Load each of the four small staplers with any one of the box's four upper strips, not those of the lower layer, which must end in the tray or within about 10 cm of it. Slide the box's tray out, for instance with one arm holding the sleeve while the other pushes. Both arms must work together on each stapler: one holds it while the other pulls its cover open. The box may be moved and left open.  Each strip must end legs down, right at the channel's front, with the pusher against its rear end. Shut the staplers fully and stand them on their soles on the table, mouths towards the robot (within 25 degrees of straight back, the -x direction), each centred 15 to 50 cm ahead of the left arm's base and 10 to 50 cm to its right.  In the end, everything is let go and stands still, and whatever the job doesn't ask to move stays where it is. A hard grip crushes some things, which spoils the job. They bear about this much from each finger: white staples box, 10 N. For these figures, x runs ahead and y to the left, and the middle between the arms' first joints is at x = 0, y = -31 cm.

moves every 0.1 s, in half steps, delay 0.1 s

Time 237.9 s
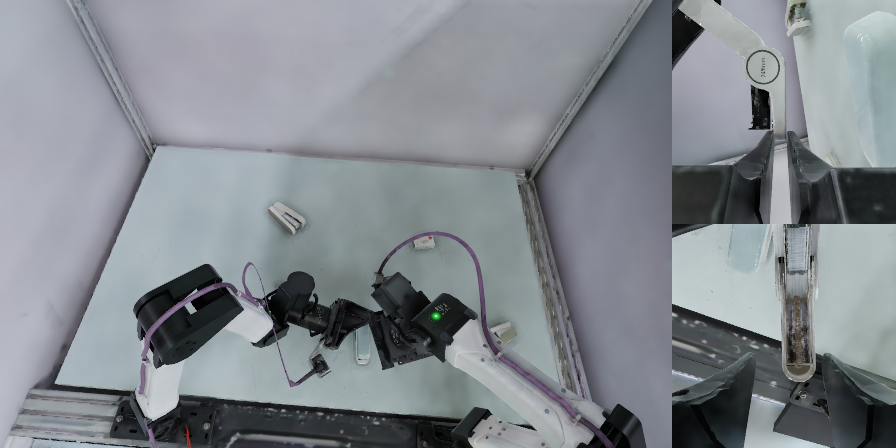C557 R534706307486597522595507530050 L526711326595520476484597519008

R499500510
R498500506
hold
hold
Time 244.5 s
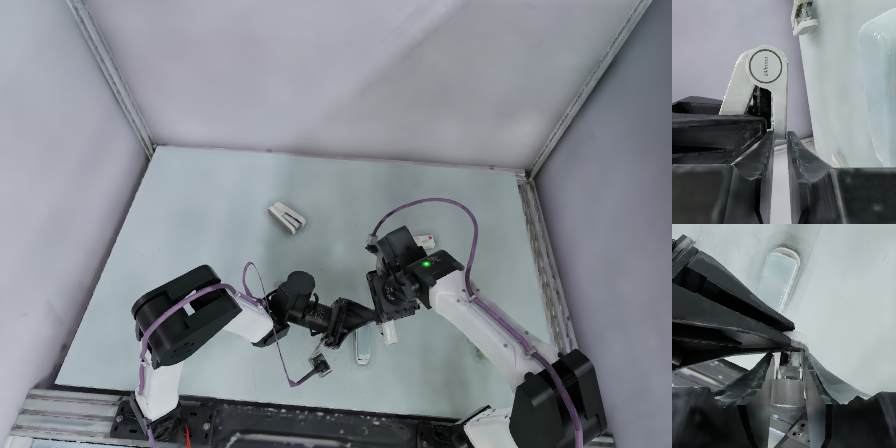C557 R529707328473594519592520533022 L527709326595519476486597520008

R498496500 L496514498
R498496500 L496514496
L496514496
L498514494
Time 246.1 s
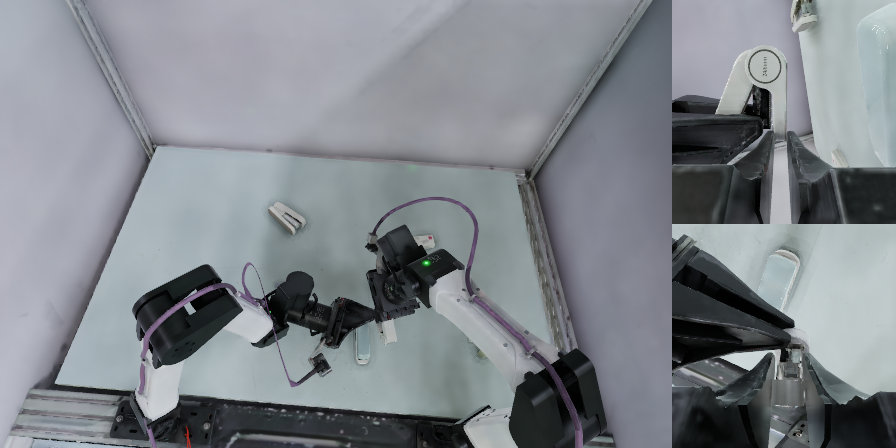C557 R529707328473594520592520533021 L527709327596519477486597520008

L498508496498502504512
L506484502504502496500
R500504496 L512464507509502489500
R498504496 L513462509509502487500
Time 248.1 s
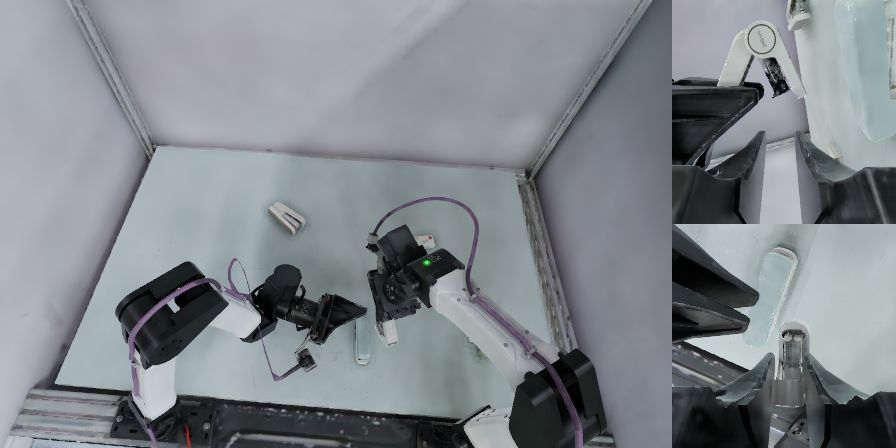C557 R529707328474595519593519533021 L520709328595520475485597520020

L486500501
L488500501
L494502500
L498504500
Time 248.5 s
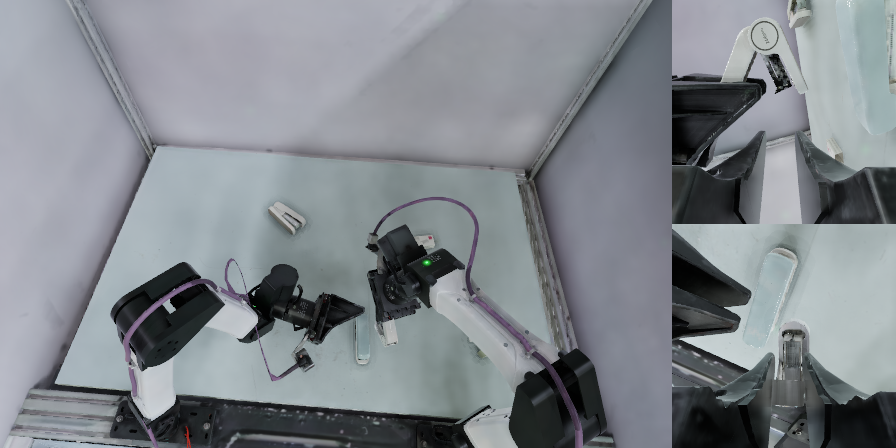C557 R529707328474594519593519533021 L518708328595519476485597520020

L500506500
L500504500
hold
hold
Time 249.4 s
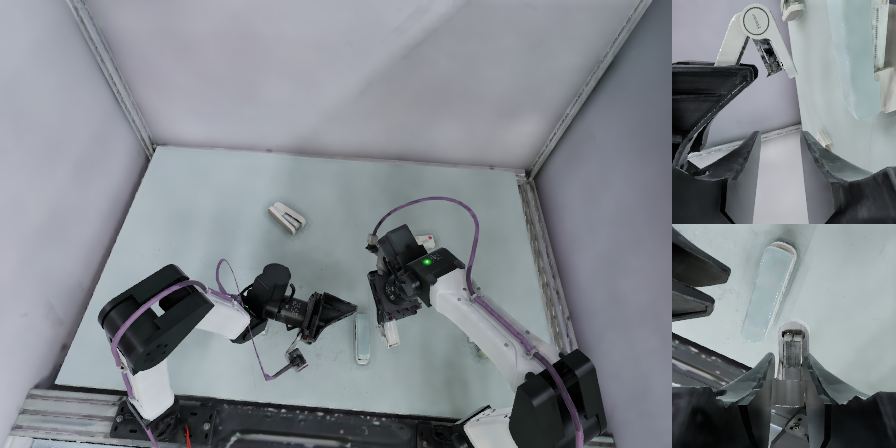C557 R529706327474595518592518536021 L513708329596521479482597516038

R478476495503450488490 L429494512459468514500
R475482491503444486490 L423498514453464517500
R475486491503442484490 L421498514451462517500
R474486491503440484490 L421500514451460515500
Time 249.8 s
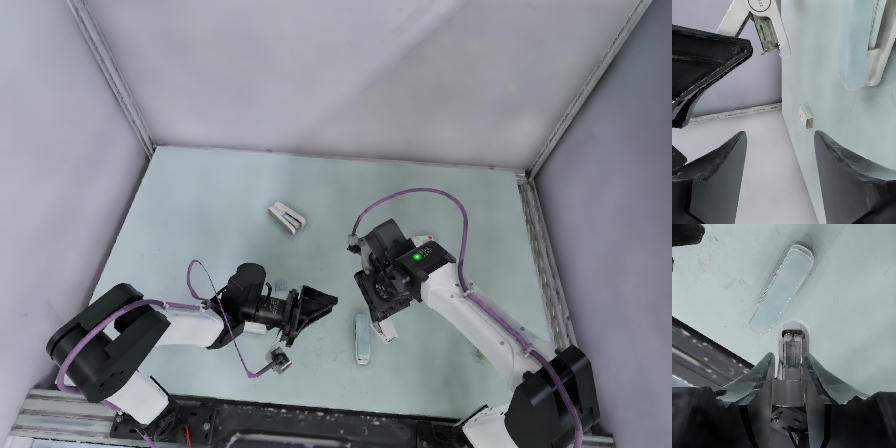C557 R525702327473595516582514555021 L502703330597522489478597499049

R472484496503440484490 L423504512449460515500
R472488498505440486490 L422510510447458513500
R472492496505440486490 L422514510443458513500
R472496494505438486490 L422514508443456511500
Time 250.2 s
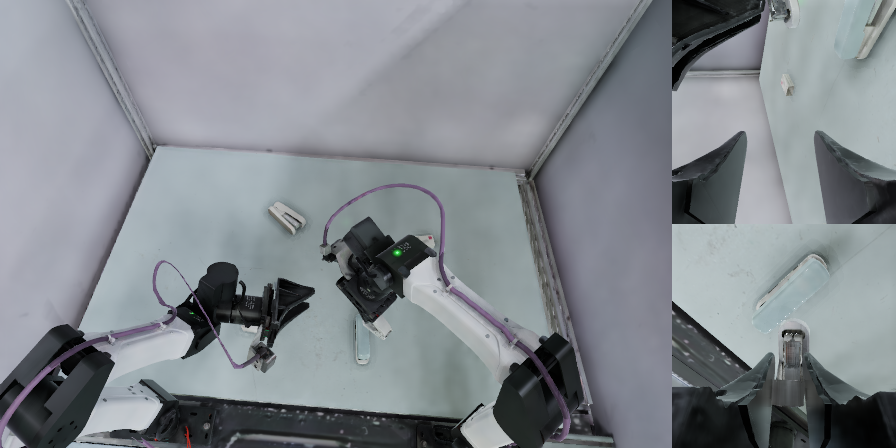C557 R520700327475596512565508576021 L490698332597524502477595478049

R470498496505438486490 L424516508443456511500
R468502498505438486490 L424518506442454509500
R470506496505438486490 L424522504442454507500
R468508496505438486490 L424522504442454505500
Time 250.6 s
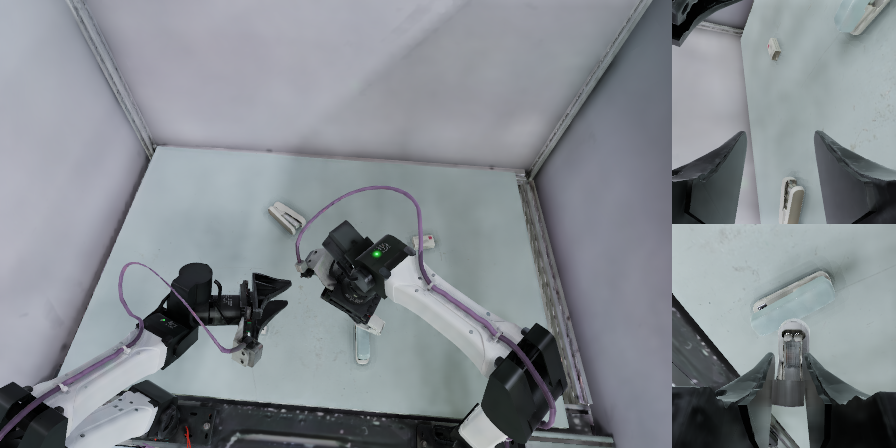C557 R514700327477597508542502591021 L479694333595526516483588457049

R468510496505438488490 L426520506444454503500
R466512498505438488490 L428518506444452499500
R466514498505440488490 L430510508448452497500
R466516498505440488490 L432502510452452495500
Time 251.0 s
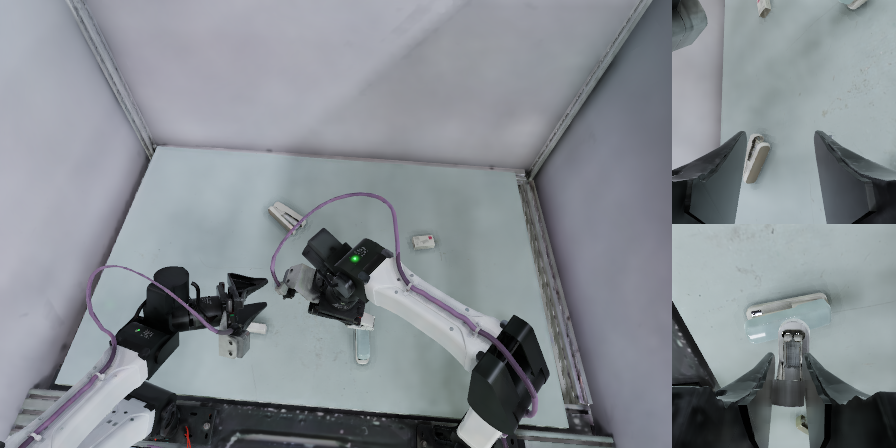C557 R509702326479598505515498599021 L468694334591530530495577437049

R466518496503438488490 L433494514454452492500
R466518496503438488490 L433486516457450490500
R466520496503438488490 L435482516459450490500
R466520496503438488490 L435482514461450488500
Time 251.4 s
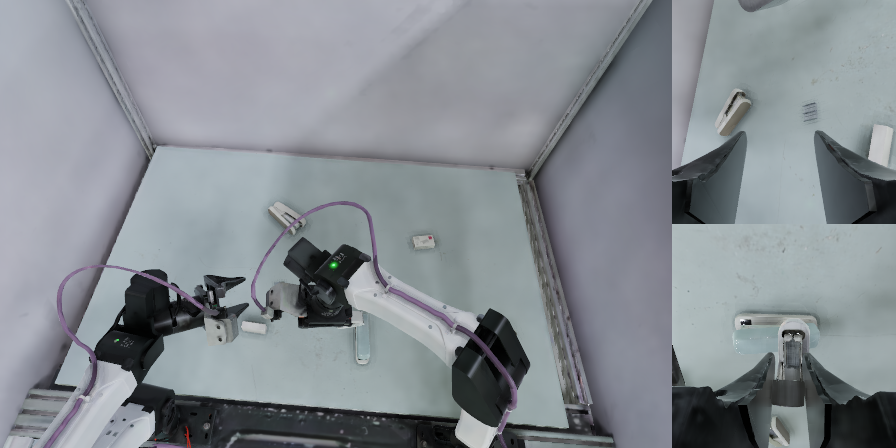C557 R503706325483598502488496599021 L458693335584533544514565425049

R466522494503436488490 L435484512459450486500
R464520494503436488490 L435484512461448484500
R464522494503436488490 L435484512461448482500
R464520494501438488490 L437480511465448482500
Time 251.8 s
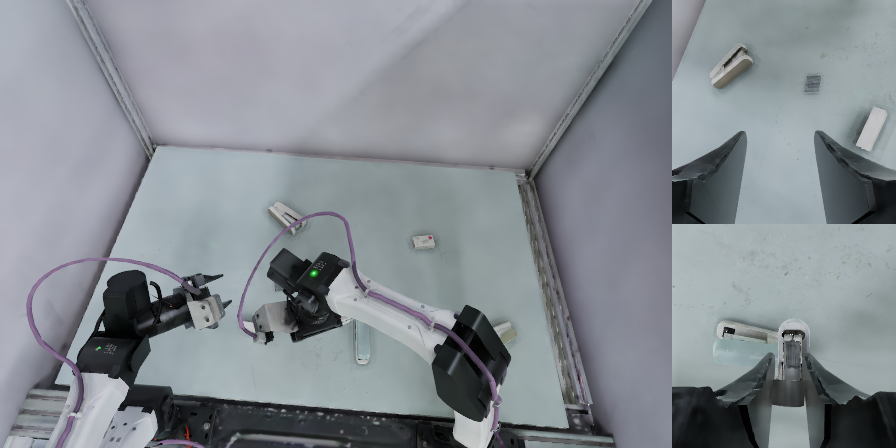C557 R497709325486599499460495592021 L448690336574535557536551422049

R466522492501438486490 L435476514469448482500
R468520492499440486490 L435474516473450481500
R467520490499440486490 L435472516477450481500
R467520490499442486490 L435470518479450481500
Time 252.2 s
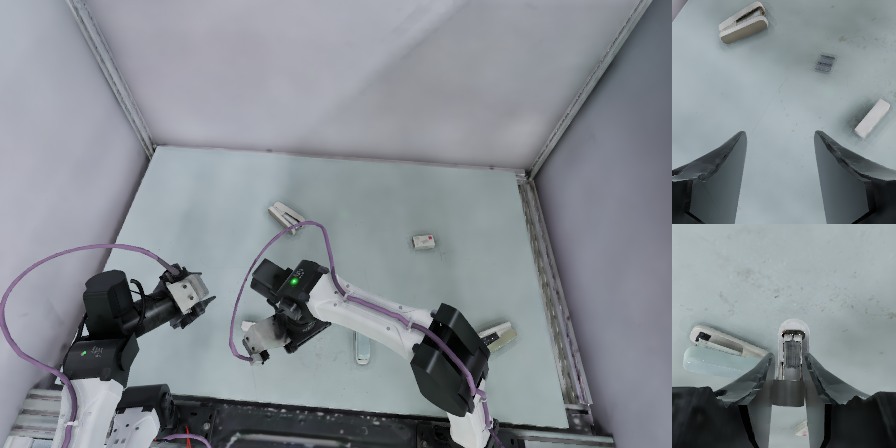C557 R491713324490600498437496578021 L439688337562538568558536427049

R469520488499442486490 L437470515481452481500
R469520488497442486490 L437468515483454483500
R469518488497442486490 L437470515483454483500
R469516488497440486490 L445474517487460485500
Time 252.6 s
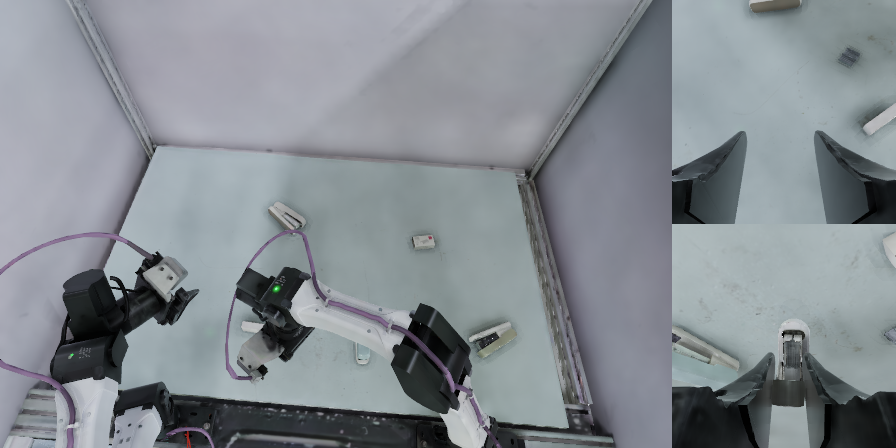C557 R484716323494600497419497559021 L430685339549540578576524439049

R469516488497438486490 L451478517487466487500
R469516486497434484490 L465484514491476490500
R469518486495434484490 L477484513494484494500
R469528488495436484490 L487486513498490498500
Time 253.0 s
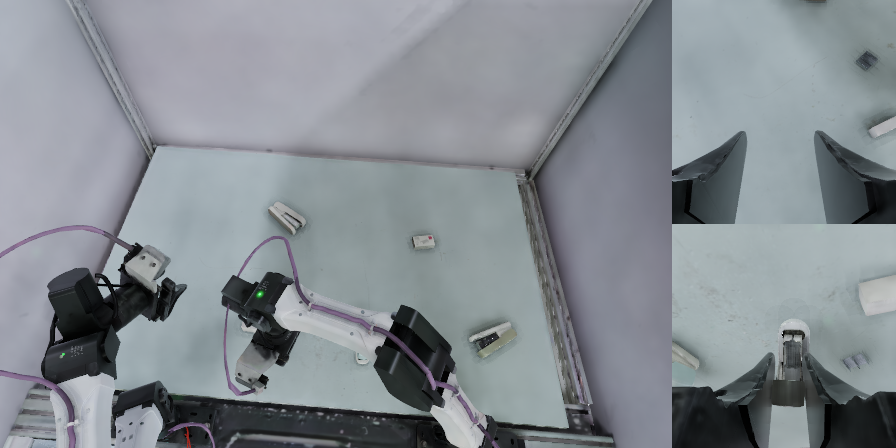C557 R477718322498600496407499535021 L424684339541541582585516450049

R473534487495442486490 L489486513498492500500
R485528489497456486490 L489486513500494500500
R493530490497470488490 L489484513
R496526492498482492490 L491486513
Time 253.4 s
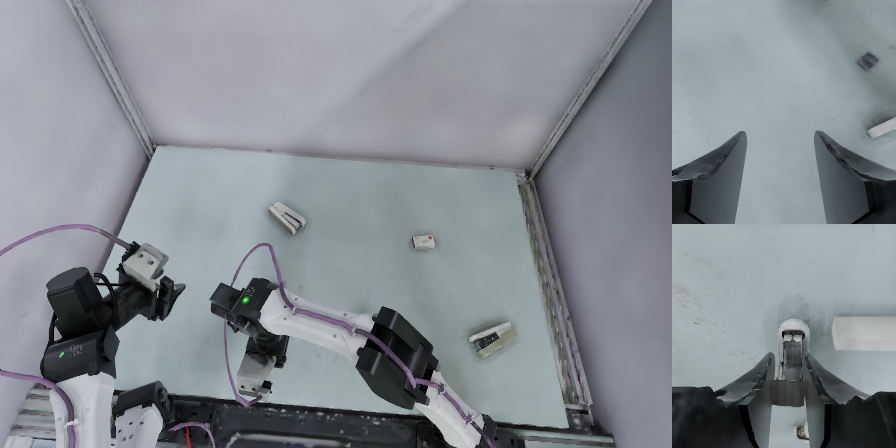C557 R472722322502600495401502513021 L423683340539541582586515451049

R498522492498488494490 L492490508
R500526494498492494490 L494494504
R504528492498494492490 L498496502
R507534490495496490490 L498496502
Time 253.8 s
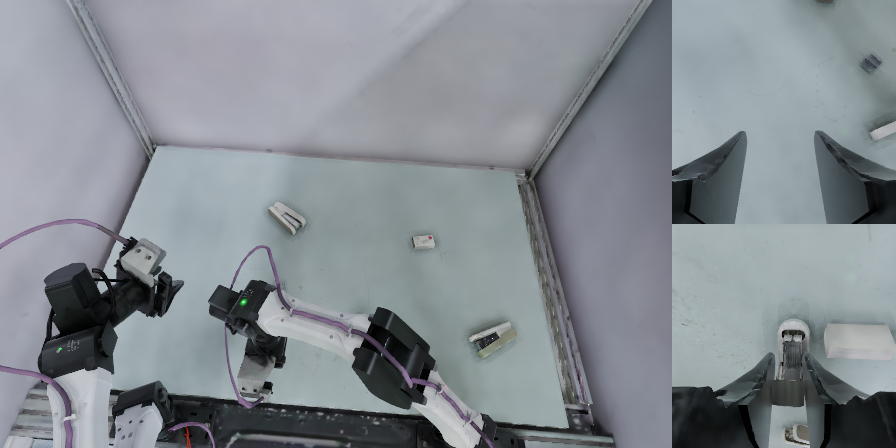C557 R470724322501600496400501509021 L423683341538542582587514452049

R513538487495496488490 L498496502
R517540485495496488490 L500496502
R519540485495496486490 L500496502
R517532485495496488490 L500496502
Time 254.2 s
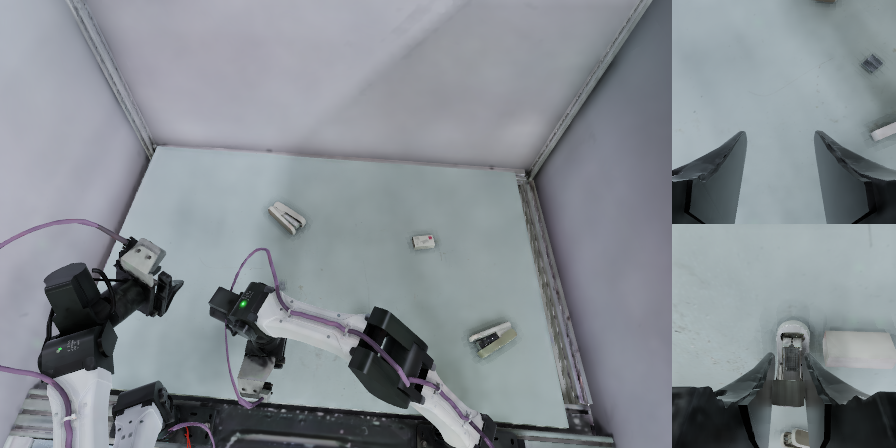C557 R470727322502600496400502509021 L422682341538542582587515452049

R513526487495496490490
R513522487495496490490
R513518487495496490490
R513516487495496490490
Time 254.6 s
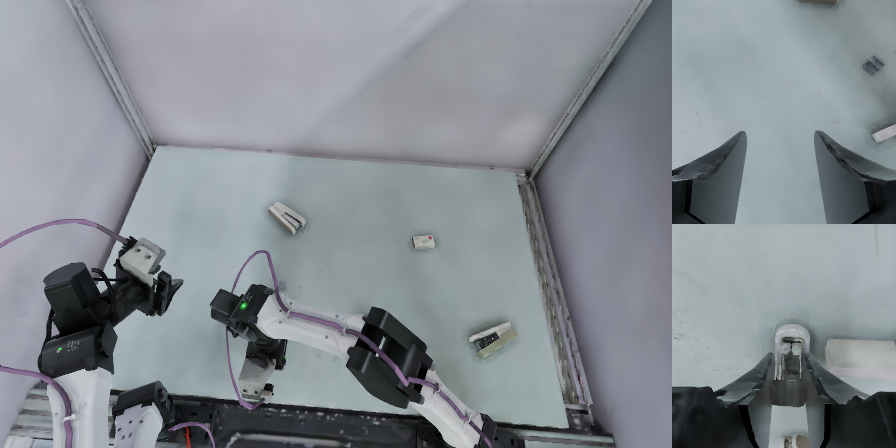C557 R471728322502600496400502509021 L422682341538541583587515453049

R515516487495496490490
R515516487495496490490
R513512489495496490490
R512508491496498492490
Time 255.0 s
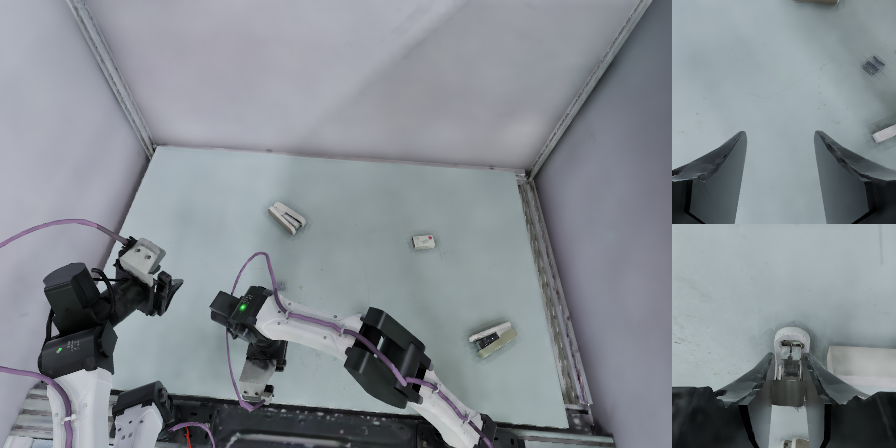C557 R471730321504600495400504508021 L422682341538541583587515453049

R508502496
R506502496
R504500496
hold
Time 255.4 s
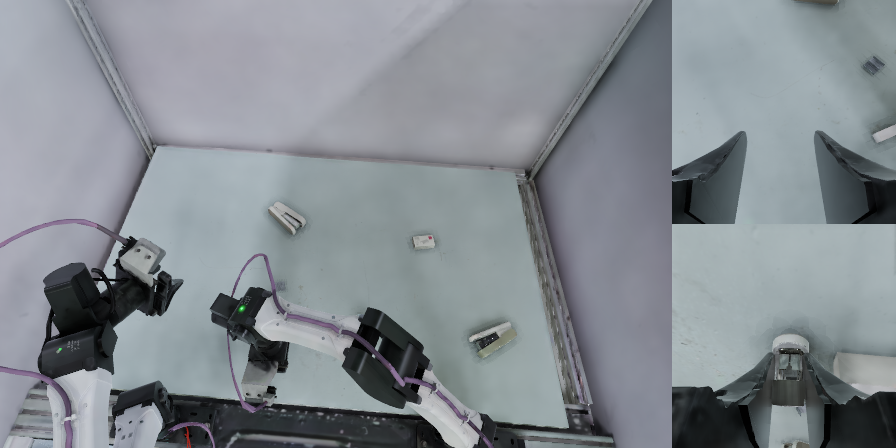C557 R472730321506600495400507506021 L422682341538541583587515453049

hold
R500500498498500500516
R498500498498500500516
R498500500500502502514
